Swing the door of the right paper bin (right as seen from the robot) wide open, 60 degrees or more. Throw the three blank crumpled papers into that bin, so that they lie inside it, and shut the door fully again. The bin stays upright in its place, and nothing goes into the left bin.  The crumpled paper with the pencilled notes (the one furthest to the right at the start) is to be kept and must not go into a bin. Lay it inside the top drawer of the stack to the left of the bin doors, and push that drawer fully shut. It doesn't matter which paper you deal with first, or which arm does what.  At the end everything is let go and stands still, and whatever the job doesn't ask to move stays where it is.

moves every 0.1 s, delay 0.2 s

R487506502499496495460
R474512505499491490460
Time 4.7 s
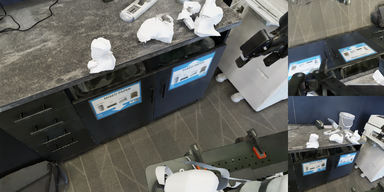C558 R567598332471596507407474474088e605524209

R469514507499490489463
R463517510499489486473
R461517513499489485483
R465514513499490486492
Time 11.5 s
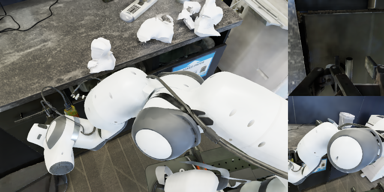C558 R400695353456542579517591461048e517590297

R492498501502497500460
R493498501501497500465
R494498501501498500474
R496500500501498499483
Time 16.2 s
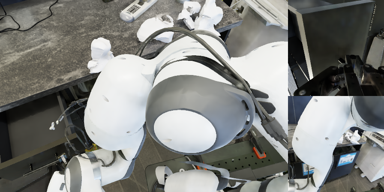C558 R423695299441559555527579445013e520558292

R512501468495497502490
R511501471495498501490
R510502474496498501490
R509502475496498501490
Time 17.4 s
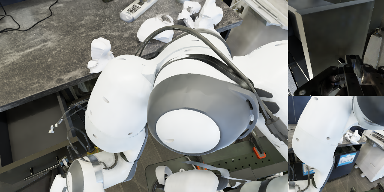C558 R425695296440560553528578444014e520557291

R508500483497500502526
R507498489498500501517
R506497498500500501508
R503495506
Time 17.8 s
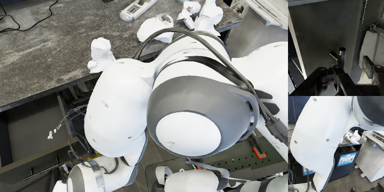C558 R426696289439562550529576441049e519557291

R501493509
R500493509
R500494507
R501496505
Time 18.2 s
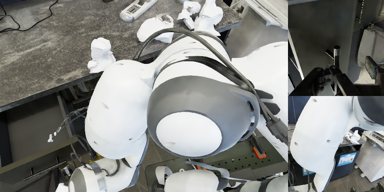C558 R427696289439562550529576441049e519557291

R501498502
hold
R514496506501502496500
R527492511502505492500
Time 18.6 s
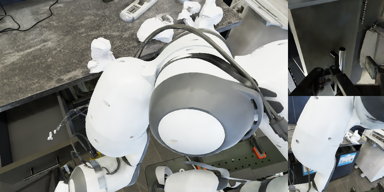C558 R427695290439561551528577442049e520555291

R539487517503507489500
R532487514503506490500
R532484517503506488500
R534483521502507485500
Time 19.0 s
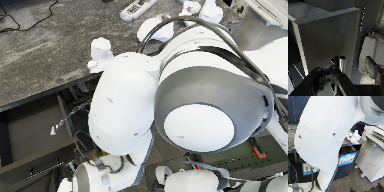C558 R434693294445563554529576442049e522551291

R536482523501507483500
R536480525500507480539
R536479525498507479539
R530481521497506481536
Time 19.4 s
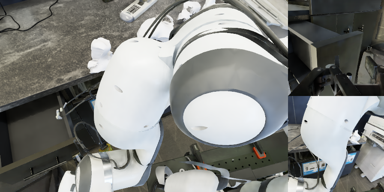C558 R444688301458568561534574442052e527544291

R528481521495506481527
R528481521494506480518
R524484518494505482509
R523483520494504483500
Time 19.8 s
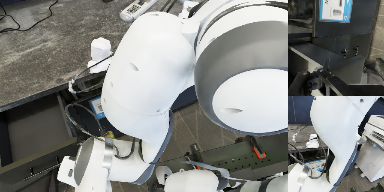C558 R453683309475573563541568439083e531538292

R524483521493504484500
R526483523493504483500
R527483525493504484500
R527483527493503486500
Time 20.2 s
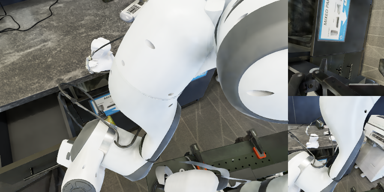C558 R462677319494578563547558433088e537533293

R527483528493503486500
R519488518494501490500
R519488519494501491500
R520488520494501491500
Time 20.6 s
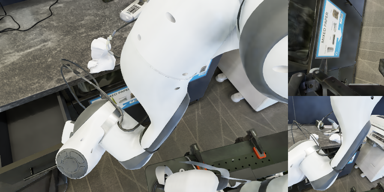C558 R470673328505580560550550429088e542529294

R524486525494501490500
R517488519495501492500
R518488521494500492500
R519488522494500492500
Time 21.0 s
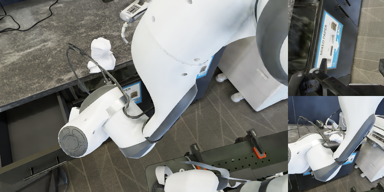C558 R478669337514581558553543427088e546527296

R523487527494501492500
R516489520494500494500
R517489521494500494500
R518489522494500494500
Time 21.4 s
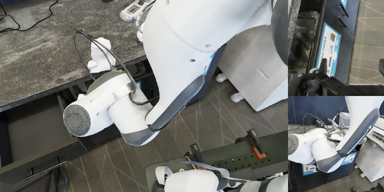C558 R485666346521581555554538425088e550525297

R521488526493500493500
R515490519494500495500
R516490521494499495500
R517490523493499495500
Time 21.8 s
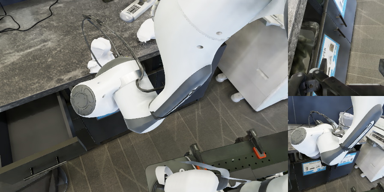C558 R492663353526581553555533423088e553523297

R520489528493499495500
R514491521494499496500
R513491523493499497500
R513491525493499497500
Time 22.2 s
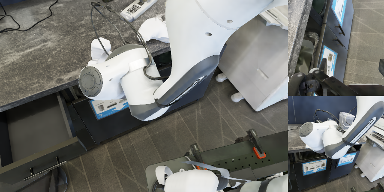C558 R500660361530580551556528422088e557522298

R516489530492499497500
R509492524493499498500
R509492526493498499500
R510492528493498499500
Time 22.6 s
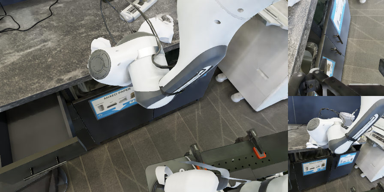C558 R508657369535580548557523421088e560521299

R513491533493498498500
R506493526494498500500
R507493528493498500500
R508494529493498500500
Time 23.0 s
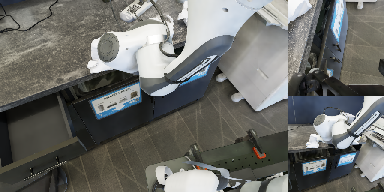C558 R515654377538580546558519420088e563520300

R512492534493498499500
R506494528494498500500
R508494529494498500500
R509494531493498500500
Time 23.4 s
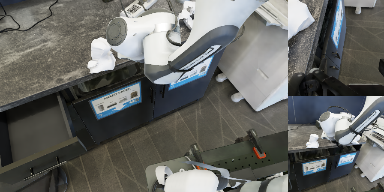C558 R523651387541580544558514420088e565520302

R513493535493498500500
R507496529494498500500
R508496530494498500500
R508497532493498500500
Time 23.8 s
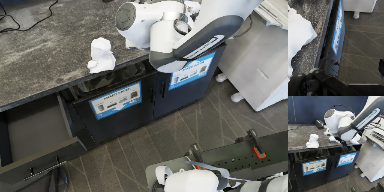C558 R529648394543580542559511420088e567520303

R512496537493498500500
R507499531494499501500
R509501532494499501500
R509501534493499500500
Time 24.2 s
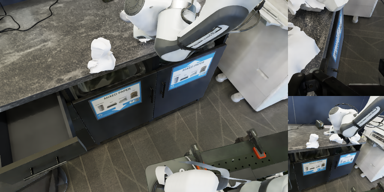C558 R536645402545580541559508420088e569521304

R513500539493498500500
R507502532494498500500
R509501534494498501500
R510501535494498501500
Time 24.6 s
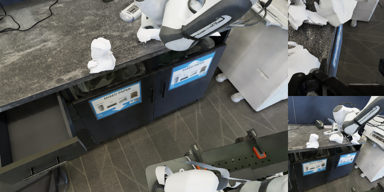C558 R544642411546580539559505419088e571522307

R514499540494499500500
R509501533495499501500
R510501534495499501500
R511501535494498501500
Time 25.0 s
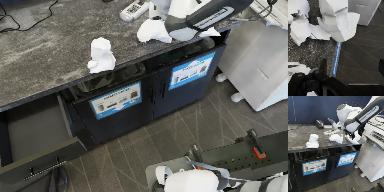C558 R551639420548580537559502419088e573523309

R514500538494498501500
R509501534495498502500
R507503531495498502500
R504504528495498502500
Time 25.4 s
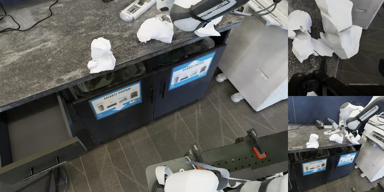C558 R557637426549580536559500420088e575525312

R502505526496498502500
R501505524496498503500
R500506521496499503500
R498506519496498503500
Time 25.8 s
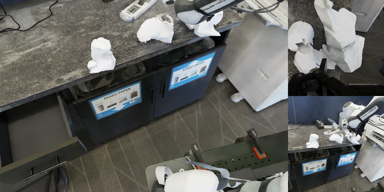C558 R562635432549580536560499420088e576527314

R497506518496498503500
R496506517496498503500
R496506517496498503500
R496507517496498503500
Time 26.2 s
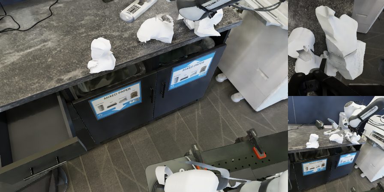C558 R565634435549580535560499420088e577528315

R495508515497498503500
R493508513497499503500
R491509511497498503500
R490509510497498503500
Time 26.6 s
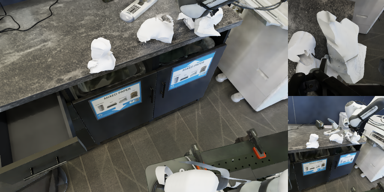C558 R566634437549580535560499420088e577528316

R490509510497498503500
R490508510497498503500
R491507510497498502500
R493504508
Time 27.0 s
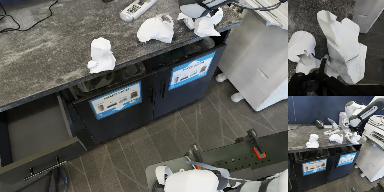C558 R566635437548581534560498420088e577529317

R495502505
R496500502
R498498500
R499498498
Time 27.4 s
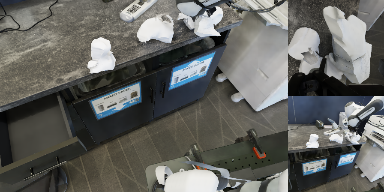C558 R564637440546582533561498421088e577531319

R501498498
R502499497
R502499497
R502499497
R501499497
R501499498
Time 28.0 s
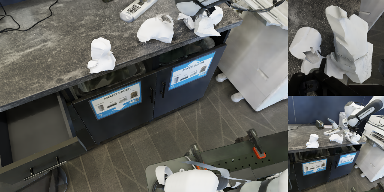C558 R564636440546582533561498421088e577531319

R501499498
R500499498
R500498498
R500498498
R500499498
R501499498
R501499498
R509512501500498500500
R516524505500495500500
R516524506501495500500
R518529512502494501500
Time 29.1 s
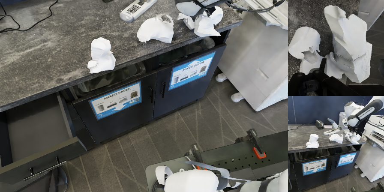C558 R565638439547582532561496421088e577532319

R517532517502493501500
R515532519502494501500
R514532520502495500500
R510527519502495500500
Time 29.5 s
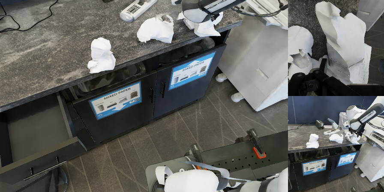C558 R570644439546583533563496423088e578533320

R507522520502496500500
R505518521503496500500
R505515522503496500500
R503512520503496500500
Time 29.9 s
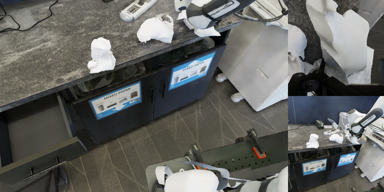C558 R573651441545583533564496423088e579536323

R502510519503497500500
R501508517503497501500
R500507517503497501500
R500507516503497500460
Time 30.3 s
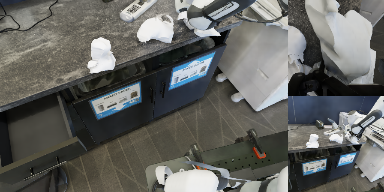C558 R574652442545583533564496424088e579537324

R500507516503497500460
R501507513502497500460
R501506509502498501460
R500503505501499500460
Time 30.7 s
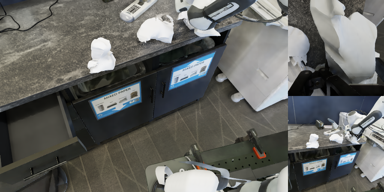C558 R574653444545582535566497425070e579538325

R500500502501500500460
R499499500500500500460
R499500498500501500460
R499499498500501500460
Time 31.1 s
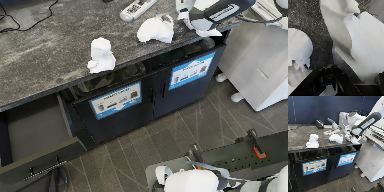C558 R574654446544582537567498426045e580540326

R499499498500501500460
R499499498
R499499498
R499499498
R499499498
R500493497
R501488496
R503474492
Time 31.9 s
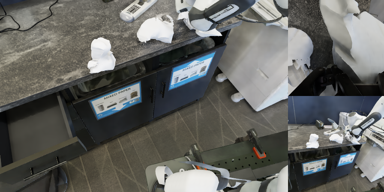C558 R574654446544582537567498426045e580540326

R505462489
R505466487
R504476484
R503489483496500500490
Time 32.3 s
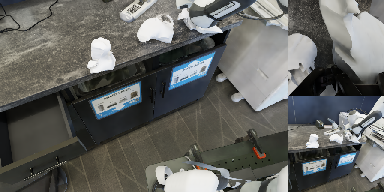C558 R574648447544581539567500425045e580538325

R503497483495500500490
R503500485495500500490
R503498488496499500490
R502496493
